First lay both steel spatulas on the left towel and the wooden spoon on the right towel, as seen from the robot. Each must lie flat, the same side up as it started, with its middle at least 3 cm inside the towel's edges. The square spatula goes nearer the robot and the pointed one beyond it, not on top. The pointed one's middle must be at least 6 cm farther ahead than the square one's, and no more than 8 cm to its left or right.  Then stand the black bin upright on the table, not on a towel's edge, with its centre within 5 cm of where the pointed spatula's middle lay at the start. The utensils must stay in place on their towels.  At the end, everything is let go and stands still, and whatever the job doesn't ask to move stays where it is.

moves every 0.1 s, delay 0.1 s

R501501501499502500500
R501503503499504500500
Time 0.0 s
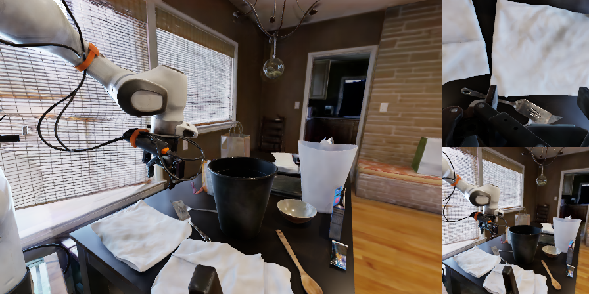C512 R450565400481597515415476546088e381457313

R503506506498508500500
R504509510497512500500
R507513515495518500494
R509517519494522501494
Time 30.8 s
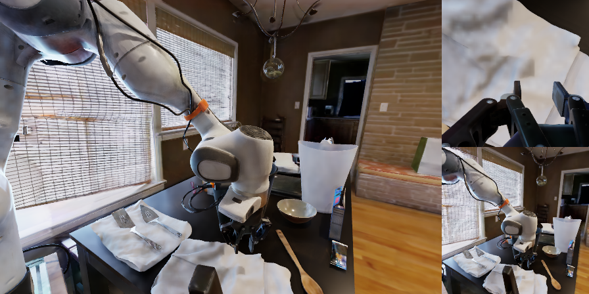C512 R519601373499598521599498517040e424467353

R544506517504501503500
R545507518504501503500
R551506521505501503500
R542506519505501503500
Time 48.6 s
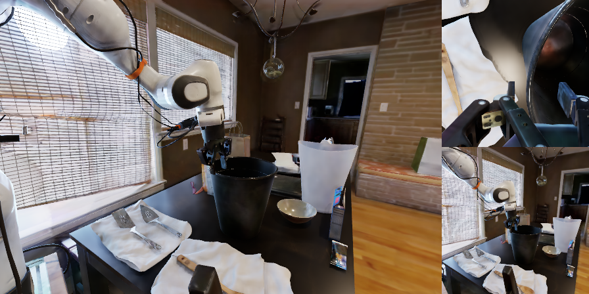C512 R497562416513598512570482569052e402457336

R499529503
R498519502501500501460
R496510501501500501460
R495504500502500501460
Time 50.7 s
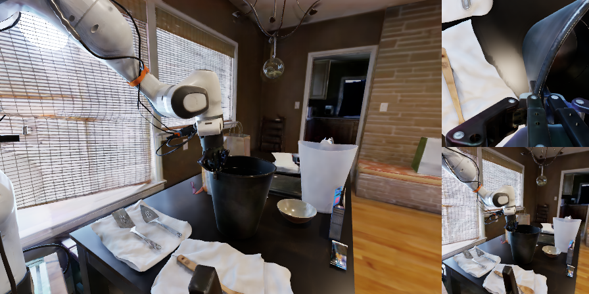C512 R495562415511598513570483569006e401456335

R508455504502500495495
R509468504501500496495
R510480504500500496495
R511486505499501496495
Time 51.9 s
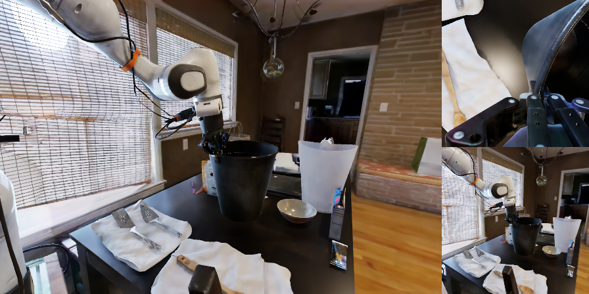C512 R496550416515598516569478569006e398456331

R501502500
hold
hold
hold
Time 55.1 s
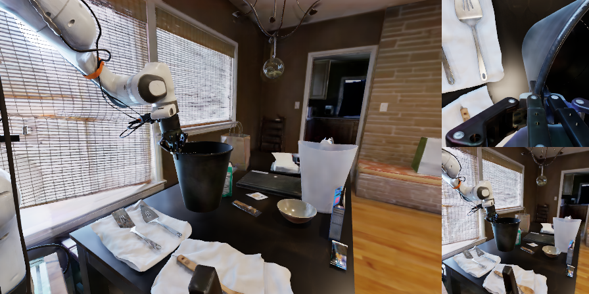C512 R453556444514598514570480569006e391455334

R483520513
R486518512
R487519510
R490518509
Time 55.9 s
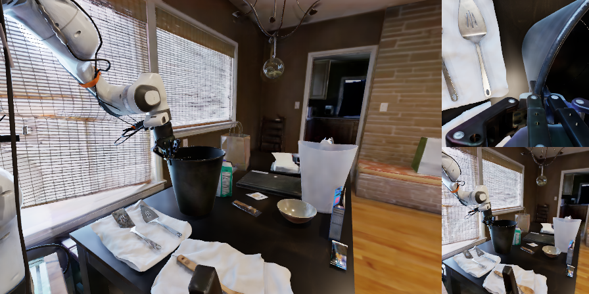C512 R447563448514598514570480569006e392456338

R496515503
R497512503
R497511502
R497510502
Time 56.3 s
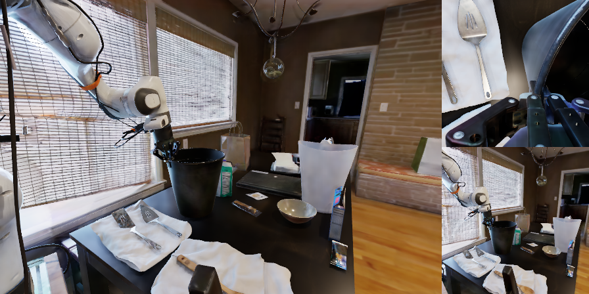C512 R446565448514598514570480569006e393456339

R497509502502499499539
R497508502502499499539
R497507501502499499537
R497508499501499499529
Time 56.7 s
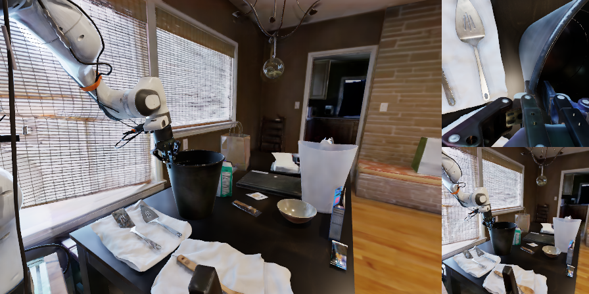C512 R447565450515598515570479569029e393456339

R496509498500500499520
R496510497500500500511
R497508497
R499505498
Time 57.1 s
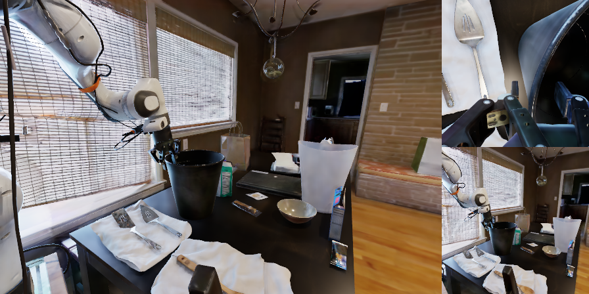C512 R446567449515598515569478569044e393456339

R501502499
hold
hold
hold
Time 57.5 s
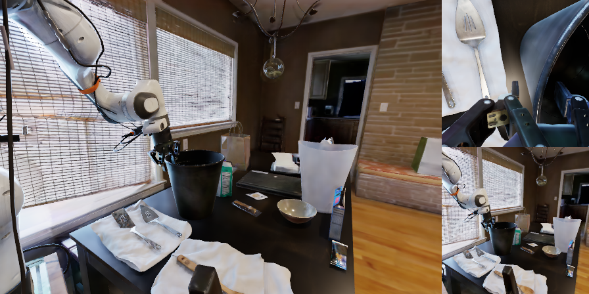C512 R446568449515598516569478569044e393456339

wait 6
R499492499
R498484498
R495468495
R492454492
R489442488499500500523
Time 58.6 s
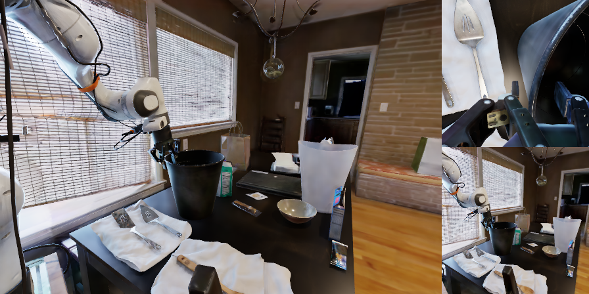C512 R446561449516597516569477568046e391456335

R486435486499500501523
R485435485499500501540
R484438485499500502533
R487458489499499502525
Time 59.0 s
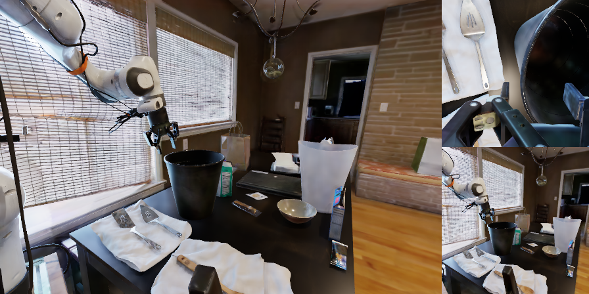C512 R444542446518597516570476568076e387455328

R489476492499499503516
R491492495498498503508
R493499497498498503500
R493500498498498503500
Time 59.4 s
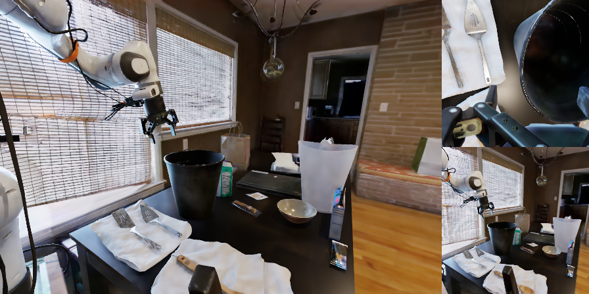C512 R443538445518597517570476567089e386455324

R493500498498498503500
R495499499498499502500
R498498499
hold
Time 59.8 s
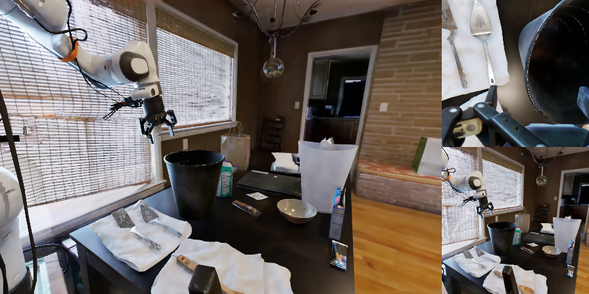C512 R441538444516598515569478569089e386455324

R502499500
R503500500
R502501500
hold
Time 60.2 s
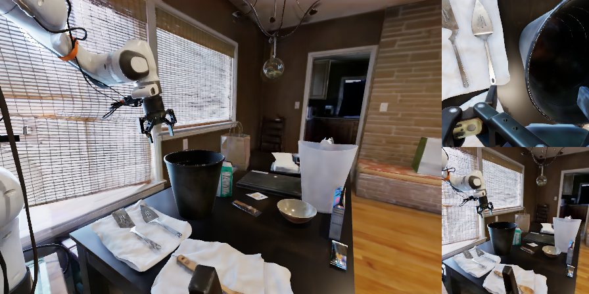C512 R441538444515598515569478569089e385455324

hold
hold
hold
hold
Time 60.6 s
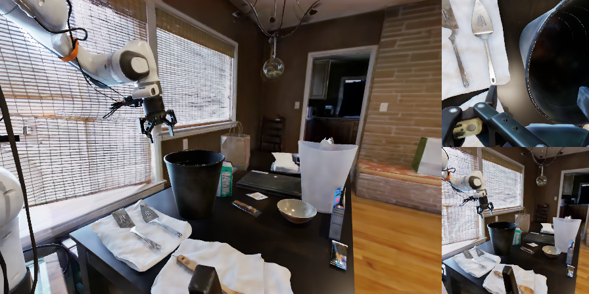C512 R441538444515598515569479569089e385455325

hold
hold
hold
hold
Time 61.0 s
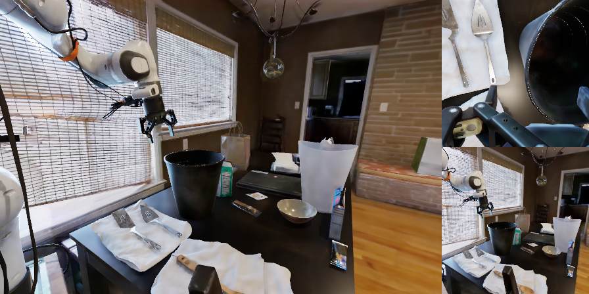C512 R441538444515598515569479569089e385455325

hold
hold
hold
hold
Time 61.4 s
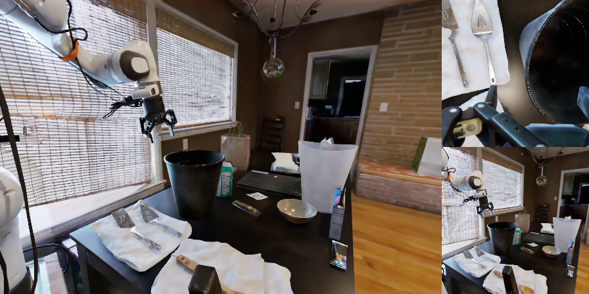C512 R441538444515598515569479569089e385455325

hold
hold
hold
hold
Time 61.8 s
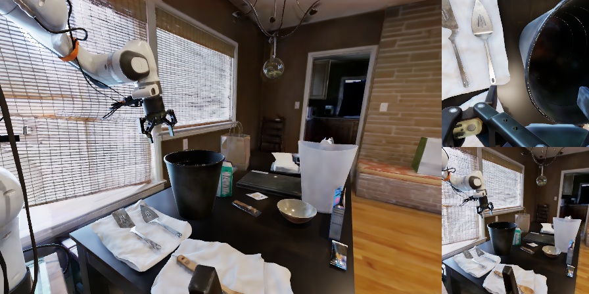C512 R441538444515598515569479569089e385455325

done
